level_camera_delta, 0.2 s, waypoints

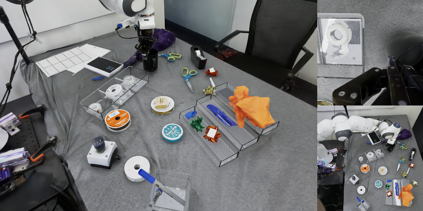R -91 512 924, -6 100 -1, 56 4 83, 5. Camera 612, -3 67 74, 100 5 0

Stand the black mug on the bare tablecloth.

R519505510501500494495
